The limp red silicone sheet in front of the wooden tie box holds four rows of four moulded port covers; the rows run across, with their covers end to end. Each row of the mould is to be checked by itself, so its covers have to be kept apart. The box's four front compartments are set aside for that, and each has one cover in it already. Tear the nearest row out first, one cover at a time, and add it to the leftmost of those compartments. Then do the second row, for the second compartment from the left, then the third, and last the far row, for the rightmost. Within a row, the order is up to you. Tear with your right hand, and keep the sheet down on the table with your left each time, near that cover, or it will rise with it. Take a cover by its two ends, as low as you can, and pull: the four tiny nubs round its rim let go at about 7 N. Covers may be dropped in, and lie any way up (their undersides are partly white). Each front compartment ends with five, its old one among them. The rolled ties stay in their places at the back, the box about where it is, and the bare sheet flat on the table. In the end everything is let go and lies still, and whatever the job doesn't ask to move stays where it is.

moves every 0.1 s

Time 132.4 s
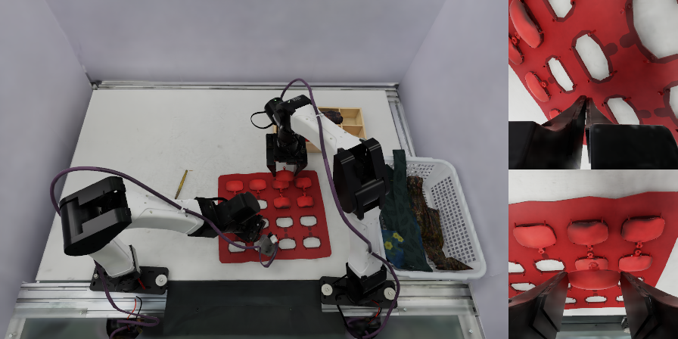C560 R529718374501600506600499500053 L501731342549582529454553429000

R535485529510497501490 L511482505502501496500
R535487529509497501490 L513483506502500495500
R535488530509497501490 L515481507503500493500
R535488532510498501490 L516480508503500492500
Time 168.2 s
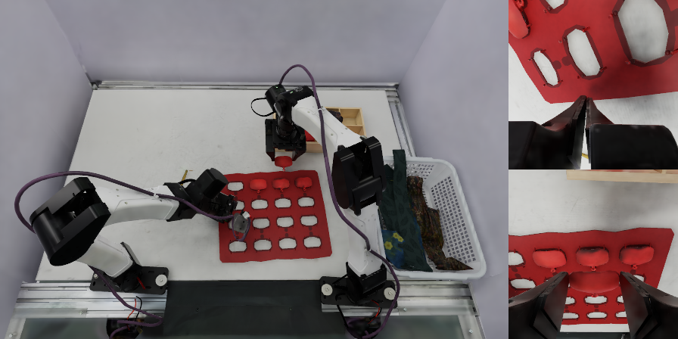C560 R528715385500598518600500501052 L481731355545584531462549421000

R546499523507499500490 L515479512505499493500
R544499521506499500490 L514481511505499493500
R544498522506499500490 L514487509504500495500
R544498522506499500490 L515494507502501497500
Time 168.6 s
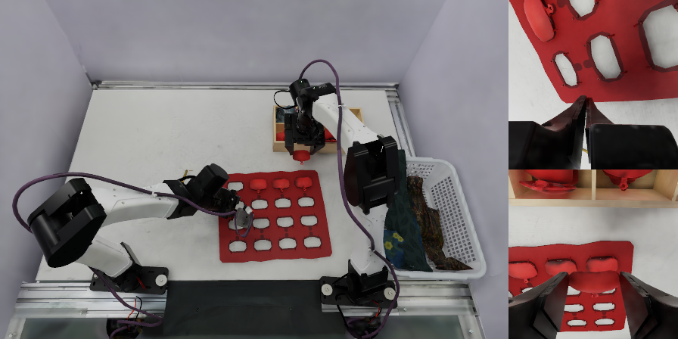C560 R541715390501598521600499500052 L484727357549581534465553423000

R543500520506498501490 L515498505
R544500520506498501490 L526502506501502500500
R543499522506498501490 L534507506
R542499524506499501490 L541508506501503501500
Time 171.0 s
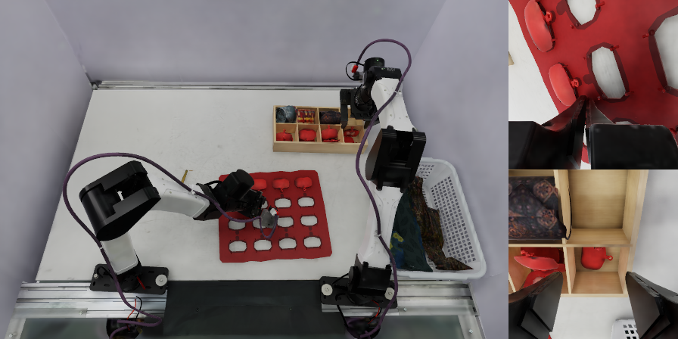C560 R586718416500595531600500498065 L504734362558572537468562428000

R479487473499499500500 L473531480495500511500
R475475473502499499500 L473532480494500511500
R468472475504499499500 L474531480494500512500
R465477477503500499500 L474531480494500512500
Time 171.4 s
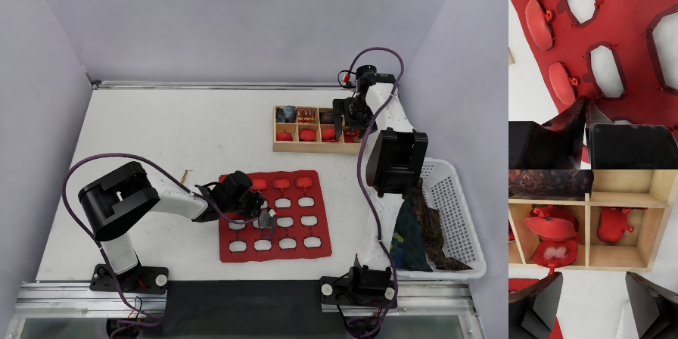C560 R578716405498597526600501502065 L504734361559571538469563429000

R466487476501501499500 L474531480494500512500
R465494478499502499500 L474532480493500512500
R463497480499503499500 L474531481493500512500
R463496483499503499500 L476530482493500512500
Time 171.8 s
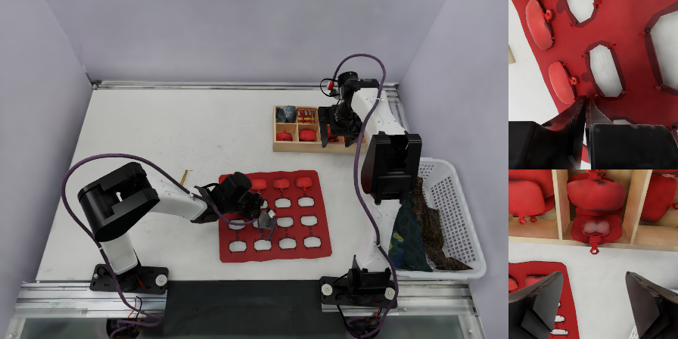C560 R566718398497598521600502505065 L503734361559571538470564429000

R462495484500503499500 L476530482493500512500
R462495485500503499500 L476530482493500512500
R462496484499503499500 L476530483493500512500
R461497484499503499500 L476530483492500512500
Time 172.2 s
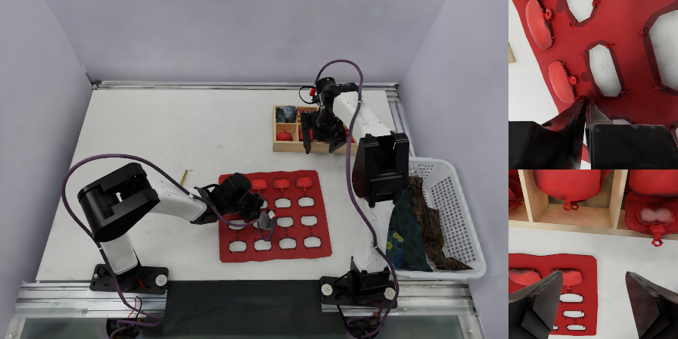C560 R553719394497598518600502506065 L503734361559570539470565430000

R461498483498503498500 L477529483492500512500
R461501481497504498500 L477529483492500512500
R462502480496504498500 L477530483492500512500
R462505479495504498500 L477529483492500512500
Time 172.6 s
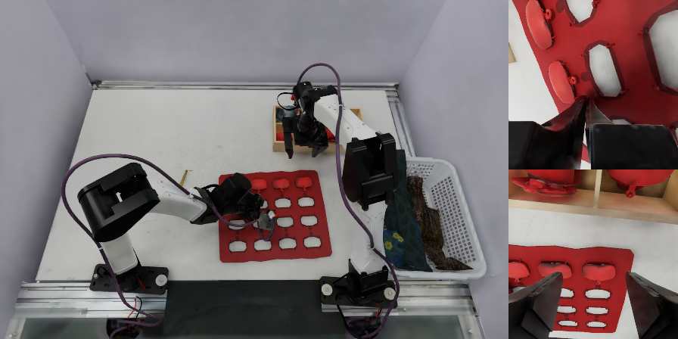C560 R540719389496599516600503508065 L503734361559570539470565430000

R463508479495504498500 L477530483492500512500
R463510481494504497500 L477529483492500512500
R462511482494503497500 L477530483492500512500
R461510483494503497500 L477530483492500512500
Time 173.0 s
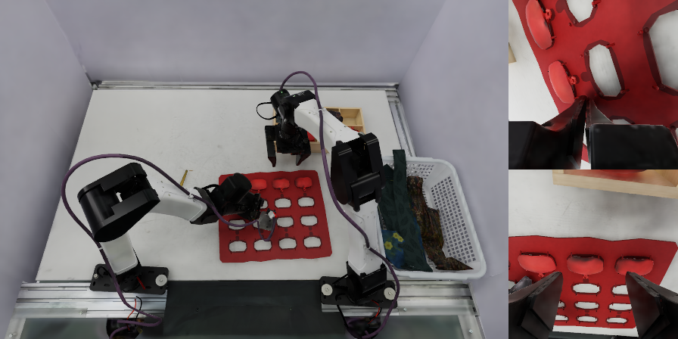C560 R527723384496599510600503509065 L503734361559570539470565430000

R461509484495503498500 L477530483492500512500
R464509484495503498500 L477530483492500512500
R475506488496504498500 L477529483492500512500
R479507489496504498500 L477530483492500512500
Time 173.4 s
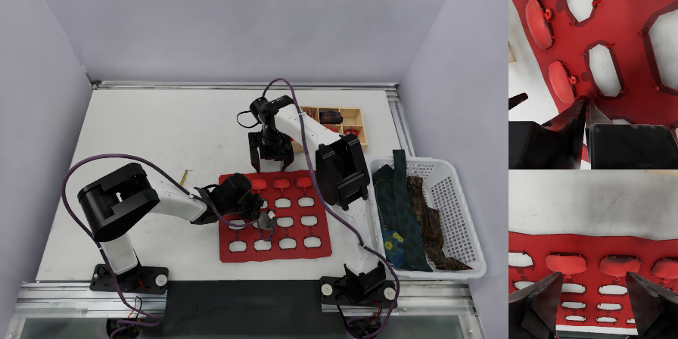C560 R517726380497600507599503510065 L503734361559570539470565430000

R482507491497504499500 L477529483492500512500
R482507491497503499500 L477530483492500512500
R486505492498503499500 L477530483492500512500
R488504494498502499500 L477530483492500512500
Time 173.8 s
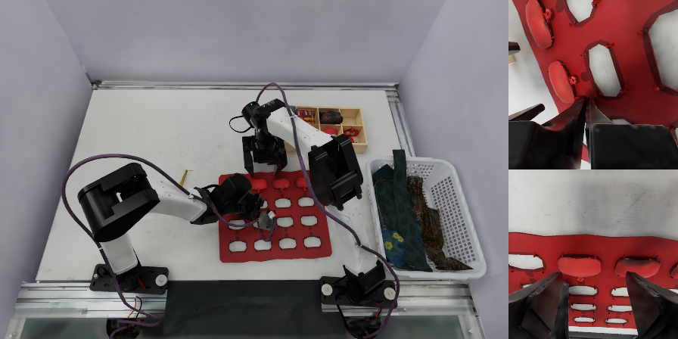C560 R512729378497600505600503509065 L503734361559570539470565430000

R490504495498502499500 L477529483492500512500
R491503497 L477530483492500512500
R491504495 L477529483492500512500
R491504494 L477529483492501512500
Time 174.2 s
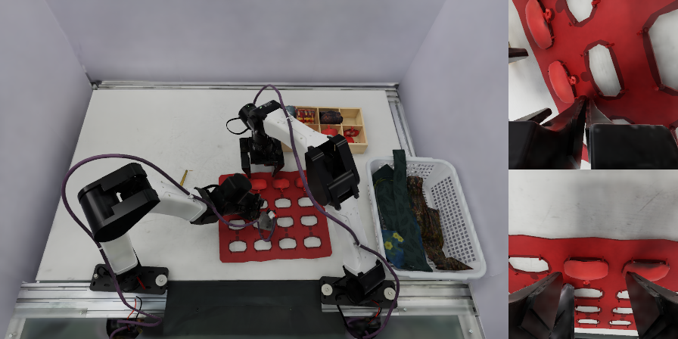C560 R510730378497600504600503509065 L503734361559570540470565430000

R492503495 L477529483492501512500
R491504495 L477530483492501512500
R491506495498502499500 L477530483492500512500
R493504496 L477529483492500512500
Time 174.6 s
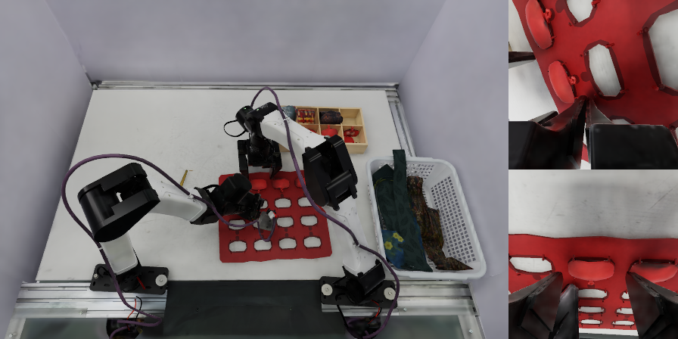C560 R508731376497600503600502509065 L503734361559570540470565430000

R494502497 L477530483492501512500
R496500498 L477529483492501512500
R496498499 L477529483492501512500
R497499499 L477530483492501512500
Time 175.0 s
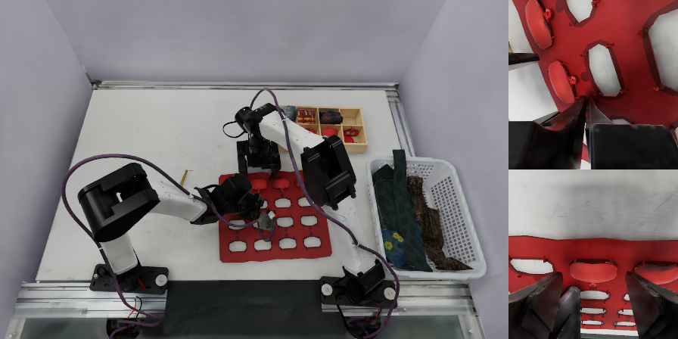C560 R508732376497600502600503509065 L503734361559570540470565430000

R497498499 L477529483492501512500
R497499498 L477529483492501512500
R499500498 L477529483492501512500
R500501498 L477530483492501512500
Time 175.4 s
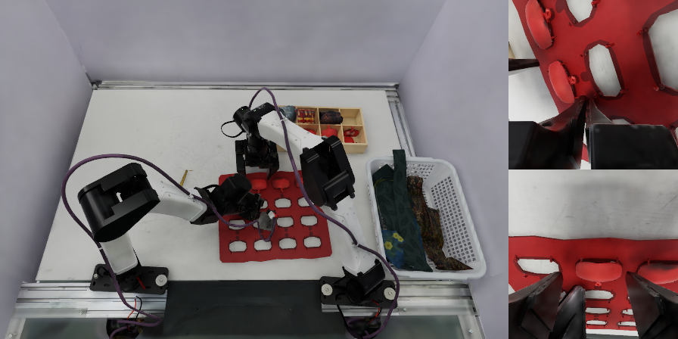C560 R506732376497600503600503507065 L503734361559570540470565430000

R502501499 L477530483492500512500
L477529483492501512500
L477529483492501512500
L477529483492501512500
L477529483492501512500
R503505499500500499500 L477529483492501512500
R505511496498501498500 L477529483492501512500
R506518494497501496500 L477530483492501512500
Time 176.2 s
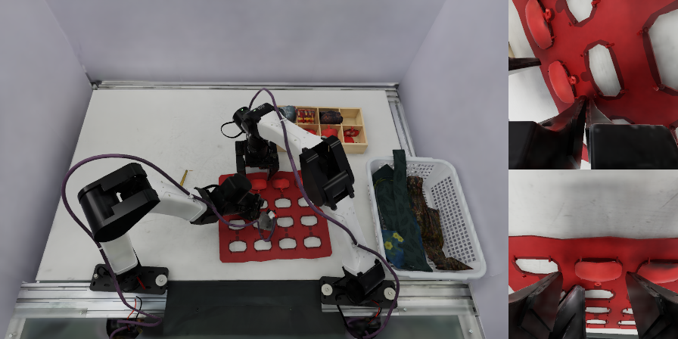C560 R507732376498600502600502507065 L503734361559570540470565430000

R507524492495501495500 L477529483492501512500
R509531490493501494500 L477529483492501512500
R509533489493500494500 L477529483492501512500
R508524491495500495494 L477530483492500512500
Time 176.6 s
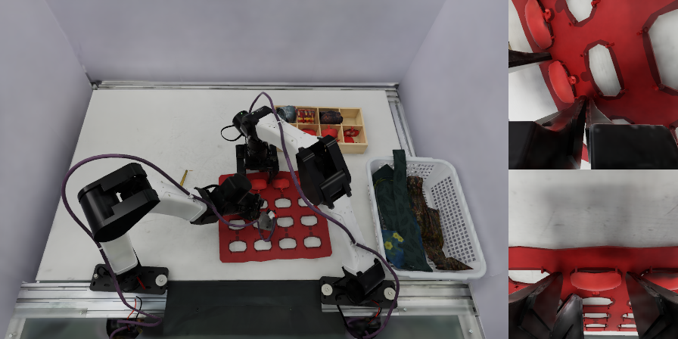C560 R507736375500600499600500506064 L503734361559570540470565430000

R508523491495500495494 L477529483492501512500
R507523491495500496487 L477530483492500512500
R507523491495500496491 L477529483492501512500
R506520492496500497484 L477529483492501512500
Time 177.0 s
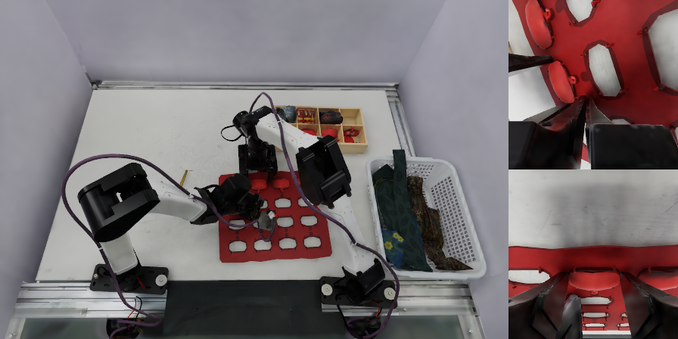C560 R508736375501600498600499506053 L503734361559570540470565430000

R505517493496500497488 L477529483492501512500
R504511495498500498488 L477530483492501512500
R502506496499500499489 L477530483492501512500
R501501497500500500490 L477529483492501512500
R501497498 L477529483492501512500
R501490498 L477530483492501512500
R501482498 L477530483492501512500
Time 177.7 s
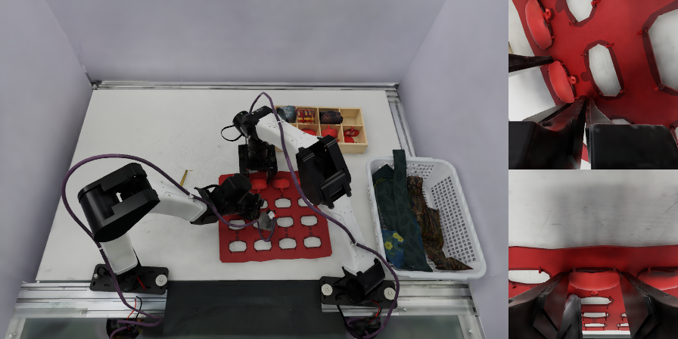C560 R508736375501600498600499506053 L503734361559570540470565430000

R500469499 L477529483492501512500
R500456499 L477529483492501512500
R500450498 L477530483491501512500
R502454497 L478530483491501512500
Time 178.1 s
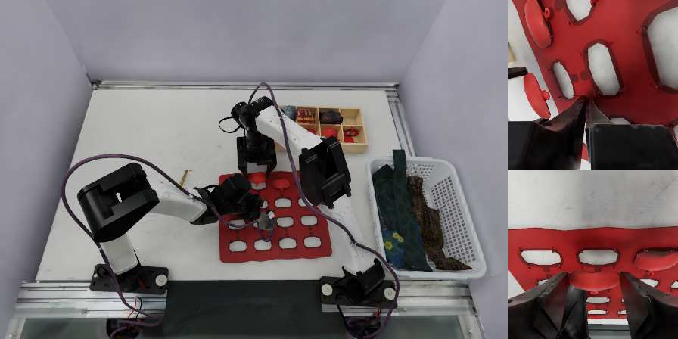C560 R506726376500600500600500506053 L503734361559570540470565430000

R505469493 L478529484491501511500
R506480492 L478529484492501511500
R505488494 L478529483491501511500
R503490496 L478529483491501511500
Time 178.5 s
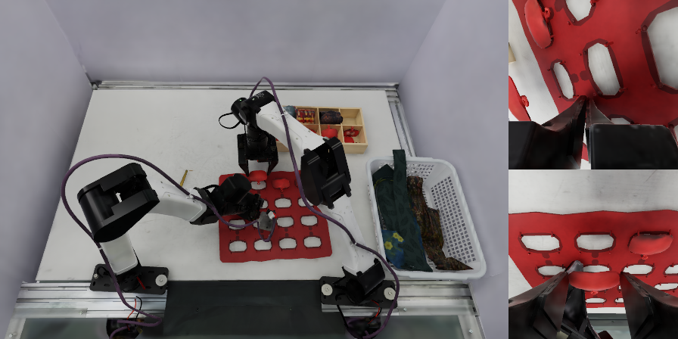C560 R507722375501600498600499506053 L503734361559570540470565430000

R501491498 L478530483491501512500
R501491499 L478529483491501512500
R500491499 L478529484492501511500
R500491500 L478529484492501511500
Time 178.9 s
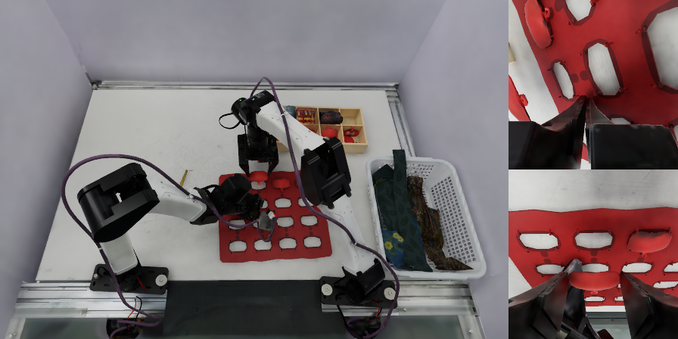C560 R508722375502600497600498506053 L503734361559570540470565430000

R500492500 L478529484492501512500
R500494500 L478529484491501512500
R500497500 L478529484491501512500
L478529484491501512500
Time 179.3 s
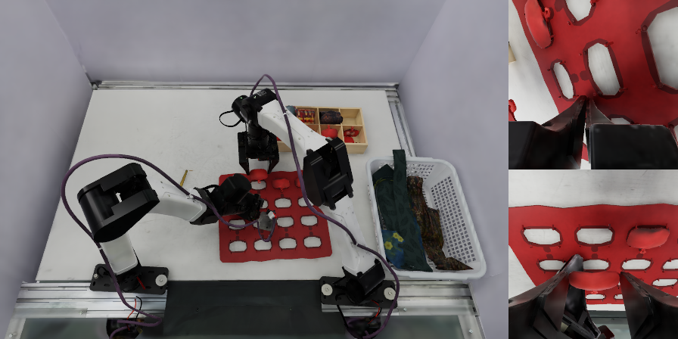C560 R508719375501600499600499506053 L503734361559570540470565430000

R500502499 L478529483491501512500
R500502499 L478529483491501512500
R500502499 L478529484491501512500
R500502499 L478529484491501512500
R500502499 L478529484491501512500
R500502499 L478529484491501512500
R500502500 L478529484491501512500
R500502499 L478529484491501512500
R500502499 L478529483491501512500
R500502499 L478529484491501511500
R500502500 L478529484491501512500
L478529483491501512500
L478530483491501512500
R506501502501500500490 L478529484491501512500
R511500504 L478529484491501512500
R524497510504501501490 L484521488491501512500
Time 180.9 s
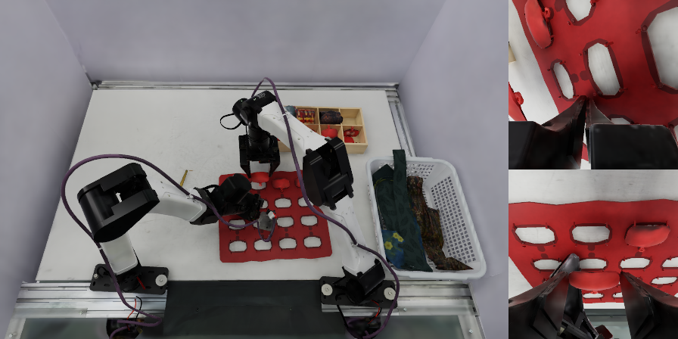C560 R509721373502600496600498506053 L503734361559570540470565430000

R533489518507501502490 L491512493491501512500
R535485522509501503490 L494508496492501511500
R537484528511500503490 L495496497493501510500
R537488527511499502490 L498484498495501507500
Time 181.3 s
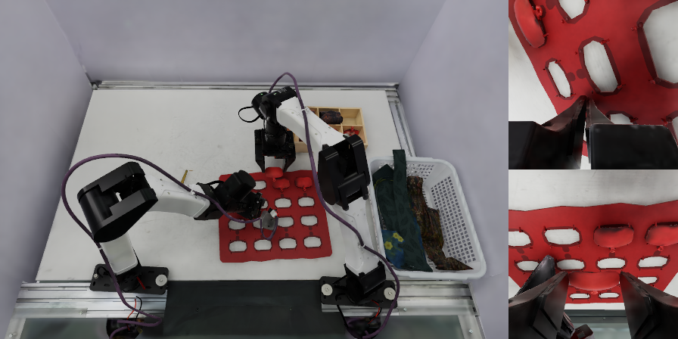C560 R521718376500600500600500502053 L502734360553577536464558427000

R539492526510498500490 L500473499496501505500
R541492526510498500490 L502472501
R544492528511498500490 L507472504
R544491527511498500490 L509476505502501496500
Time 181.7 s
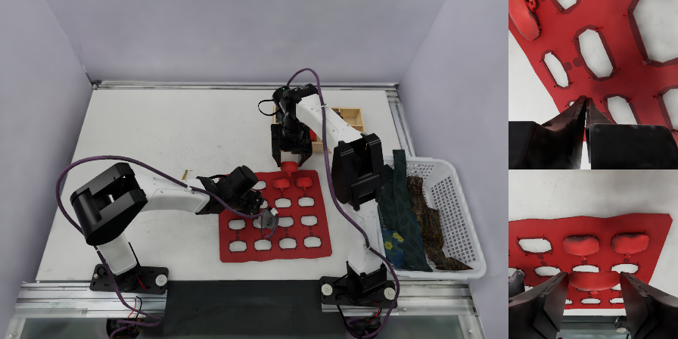C560 R531717380500600504600500501053 L500731359547582532461552424000

R545491527511498499490 L510481506502501495500
R544492528511498499490 L512481508503500494500
R543494527510498499490 L515479509504500493500
R544495527510498499490 L516478509504501493500
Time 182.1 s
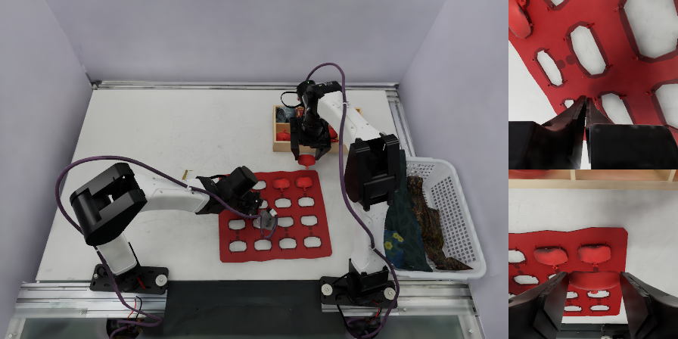C560 R546716386499599510600501499053 L499731358546584531460550424000

R544495526510498499490 L515478510504501493500
R544495527510498499490 L514480510504500493500
R543494528510498499490 L510486506503501495500
R542495530510498499490 L512494504502501497500
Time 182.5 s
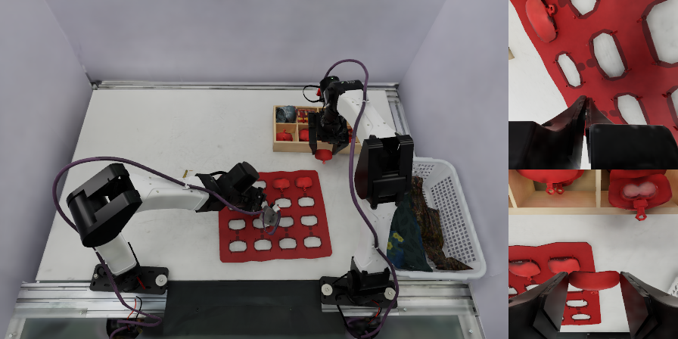C560 R560716391500599515600500497053 L502727359550580532462554425000

R541495532510497499490 L516499503
R539495536511497499490 L528501505501503499500
R538496541511497500490 L535507506501503501500
R536500545510497500490 L540513503500504502500
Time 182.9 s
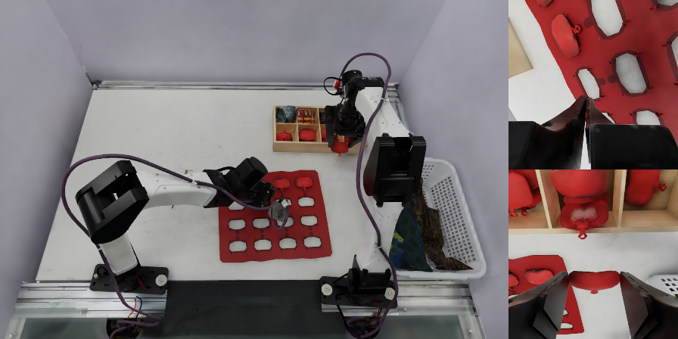C560 R572714397501598521600500497053 L510724362553578533462557427000

R536505545508498500490 L540515501500504503500
R533508544506498500490 L532517501500503503500
R531507542506498500490 L524519502500501504500
R526505536505497500490 L511525500499500504500
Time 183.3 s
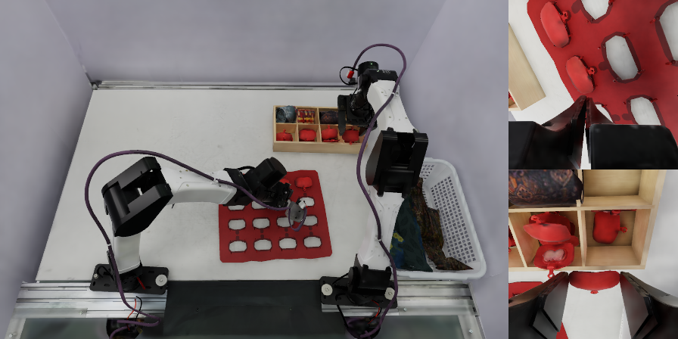C560 R582715409501596527600500496053 L522726363555577531459557429000

R521505529503497500490 L504528500499499504500
R514505519501497500490 L499528499500499504500
R510505514 L499525500
R506506507500498500514 L498524499
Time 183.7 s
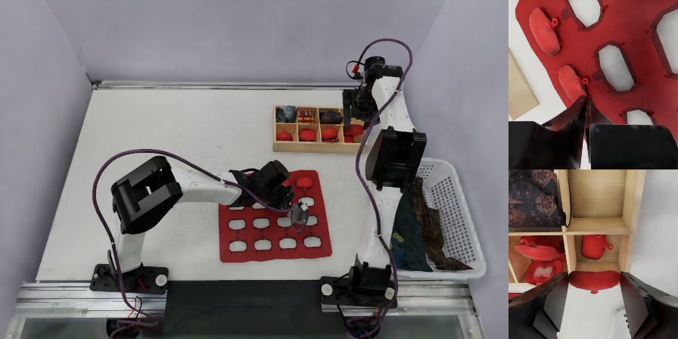C560 R586715414501596529600500497053 L523730363554578530459556429000

R505505506501498500513 L497525499
R505504506501499500512 L493527497500499503500
R505504506 L490530495500499504500
R505504506 L485531492499499505500
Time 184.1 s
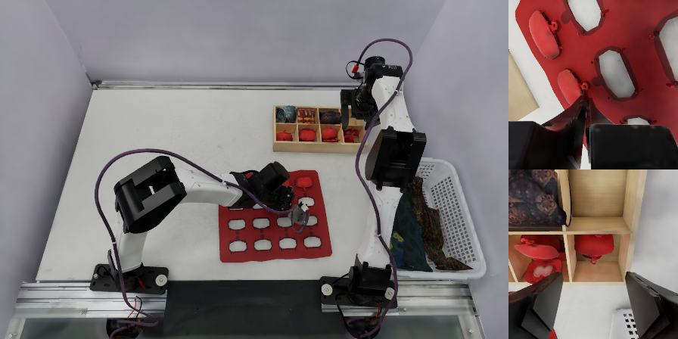C560 R586715414500596528600500498065 L524732363556577531459558429000

R505504507 L483530491499499505500
R500500501 L482529490499499504500
R495496495 L482527489500499504500
R485493483500499500500 L481526489499499504500
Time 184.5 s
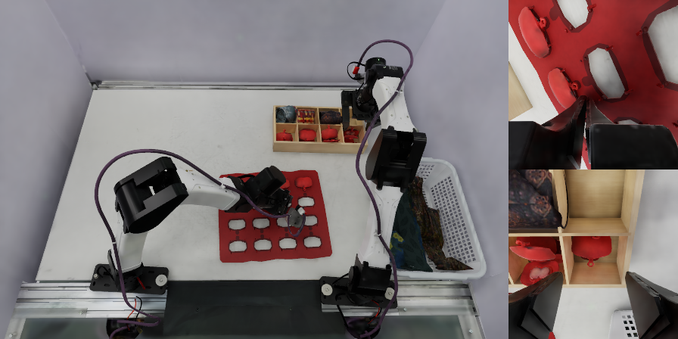C560 R587717413500596526600500498065 L523734363557576532461559430000

R478488473499499500500 L477528486498499506500
R473480470501499499500 L475530484497499507500
R467476472504499499500 L473532483496499509500
R464482474504499499500 L472533483496499510500
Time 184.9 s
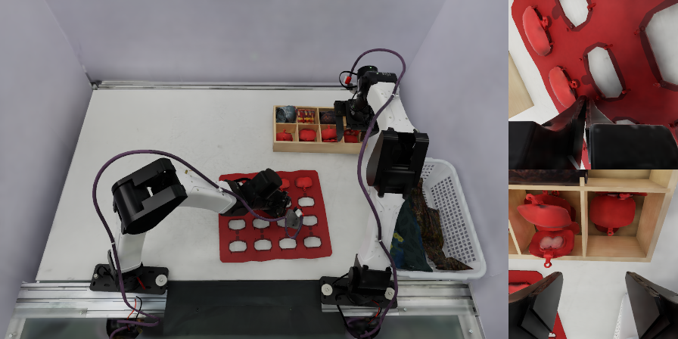C560 R579716402499598521600501501065 L522734362560573534463563431000

R464490474502500499500 L472534483495499511500
R464497478500501499500 L472534483495499511500
R463500479499502499500 L473534484494499512500
R462502481499502499500 L473534484494499512500
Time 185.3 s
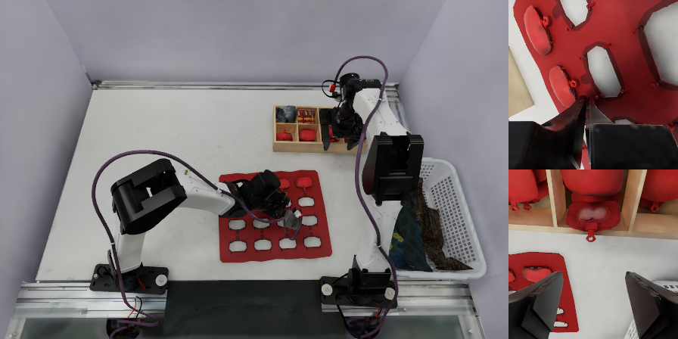C560 R569717395498598518600502504065 L522734362561571535464564432000

R461502481499502499500 L473534484494499512500
R460501482499502499500 L473534484494499513500
R460501483499502499500 L474533485494499512500
R460502483499503499500 L475533485493499513500
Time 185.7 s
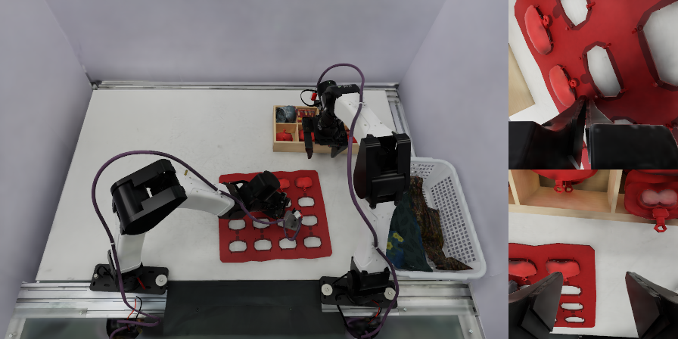C560 R555720389497599512600502506065 L522734362561571536465565432000

R461504482498503499500 L475533485493499512500
R461506480497503498500 L475532485493499512500
R462509480497502498500 L475532485493499512500
R462514478495502498500 L475532486493499513500
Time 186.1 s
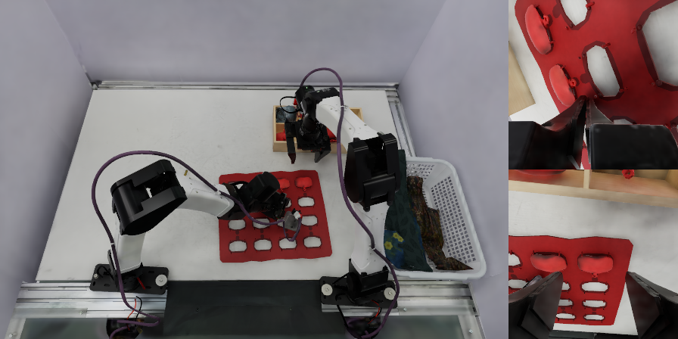C560 R542721385496599511600503508065 L522734362561570536465565433000

R466518478494502498500 L475532486492499513500
R476518482494503497500 L476532486492500513500
R481519484495503497500 L476532486492500512500
R483517486496504498500 L476532486492500512500
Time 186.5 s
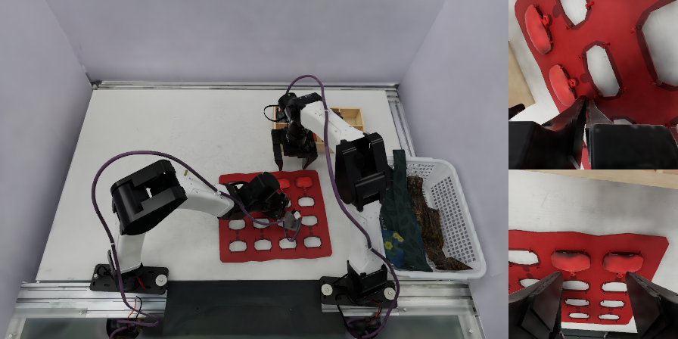C560 R533724381496600507600503509065 L522734362561570536465565433000

R484515487497503498500 L476532486492500513500
R488513489497503498500 L476532486492500513500
R489514490497502498500 L476532486492500512500
R491514491498502498500 L476532486492500512500
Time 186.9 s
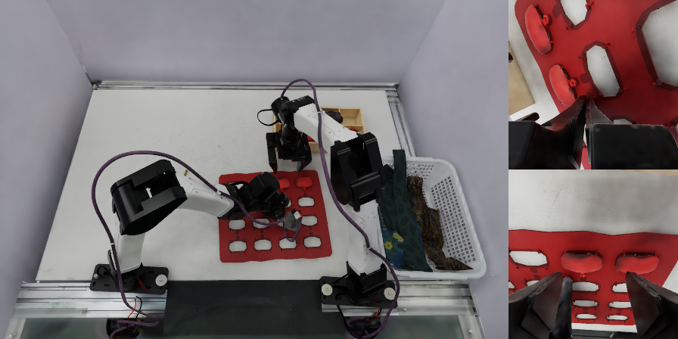C560 R530726380497600505600503508065 L522734362561570536465565433000

R492512492498502498500 L476532486492499513500
R492512492 L476532486492500513500
R493512491498502498500 L476532486492500512500
R494512492 L476532486492500512500
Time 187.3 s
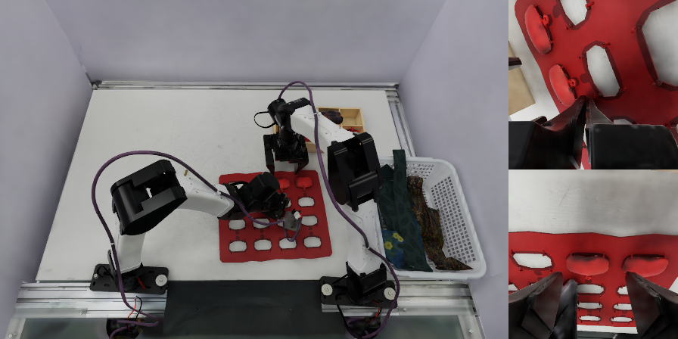C560 R528728379497600505600503508065 L522734362561570536465565433000

R493513491 L476532486492500513500
R492513491 L476532486492500513500
R494513491 L476532486492499512500
R496511492 L476532486492500512500
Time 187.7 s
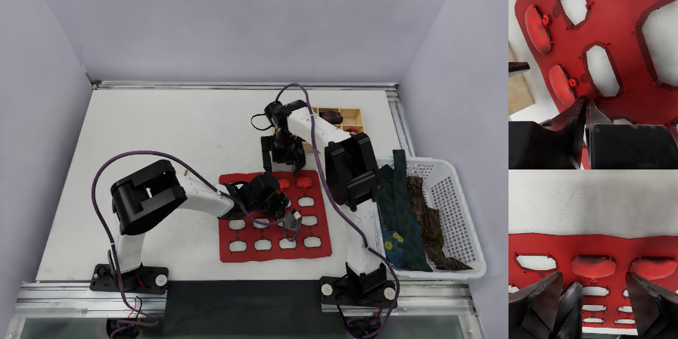C560 R526729378497600504600503508065 L522734362561570536465565433000

R498509493 L476532486492499513500
R499508494 L476532486492500512500
R499508494 L476532486492500512500
R499508494 L476532486492500512500
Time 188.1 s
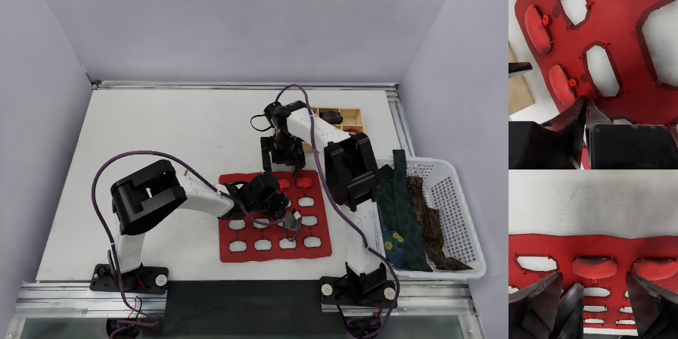C560 R526730378497600504600503507065 L522734362561570536465565433000

R500507494 L476532486492500513500
R500505496 L476532486492500513500
R501502499 L476532486492500512500
L476532486492499512500
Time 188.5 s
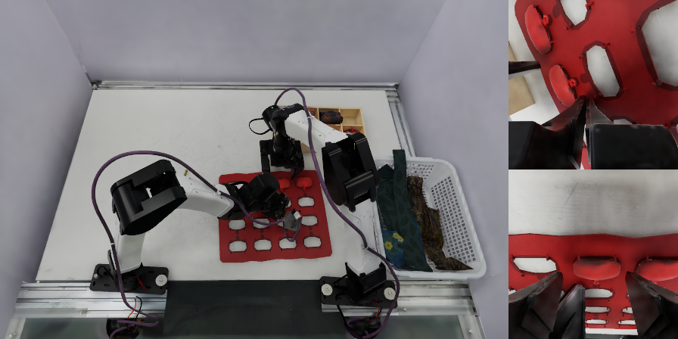C560 R525732376498600503600502506065 L522734362561570536465565433000

L476532486492500513500
L476532486492500513500
L476532486492500513500
L476532486492500512500
R501505499498499500500 L476532486492500512500
R501511498496499499500 L476532486492500512500
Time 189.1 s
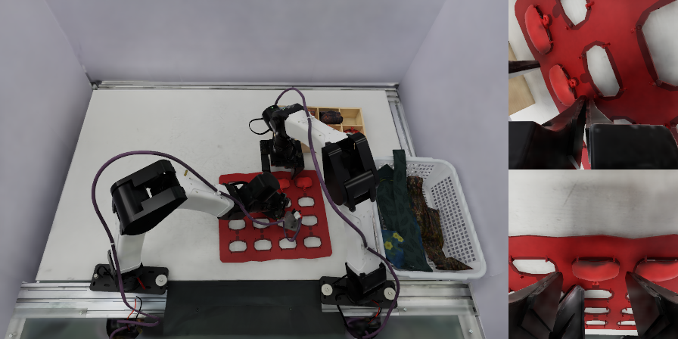C560 R525732377499600503600501506065 L522734362561570536465565433000

R502517496495499498500 L476532486492500513500
R502520495494499498500 L476532486492499513500
R503519495494500498500 L476532486492499512500
R504523494494499497500 L476532486492500512500
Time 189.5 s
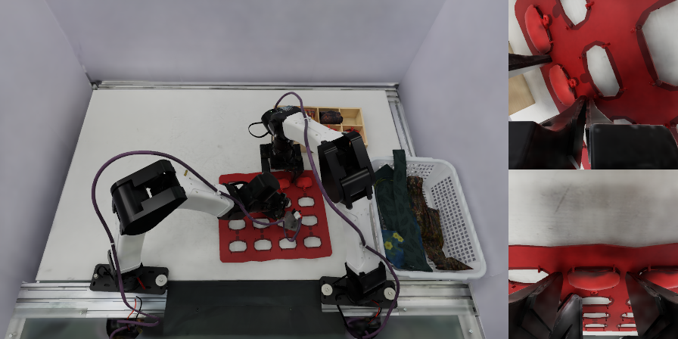C560 R526736375501600499600499506065 L522734362561570536465565433000

R503522494494499497495 L476532486492500512500
R503521494494499497495 L476532486492500513500
R504521494495499497487 L476532486492500512500
R504521494495499497490 L476532486492500512500
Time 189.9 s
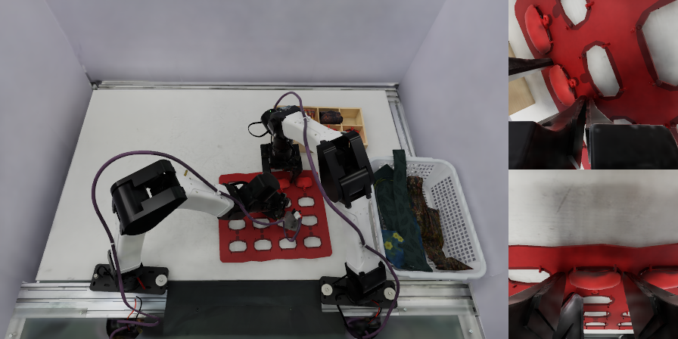C560 R526736375501600498600500506059 L522734362561570536465565433000

R504518495496499498483 L476532486492500513500
R503515496497500498488 L476532486492500513500
R502510498498500499488 L476532486492499512500
R501505499500500500489 L476532486492499512500
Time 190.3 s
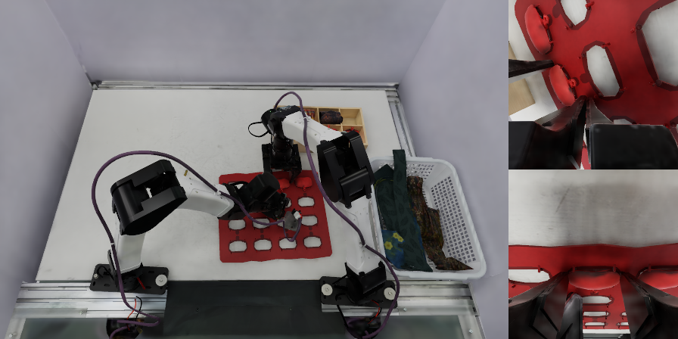C560 R526736375501600497600499506053 L522734362561570536465565433000

R501501500501500500489 L476532486492499512500
R500497501502500501490 L476532486492500513500
R500489501 L476532486492500512500
R500481501 L476532486492500512500
R500468501 L476532486492499513500
R500455502 L476532486492500512500
R499447502 L476532486492500512500
